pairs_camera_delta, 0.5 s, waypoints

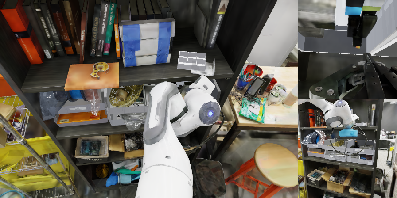R 144 -52 869, -9 -27 96, -99 9 -7, 0. Camera 1053, 1 -63 -77

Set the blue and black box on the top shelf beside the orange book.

position x=+23 y=+55 z=+62 rotation rx=-14.1 ry=+0.6 rz=-0.6 grip=+60
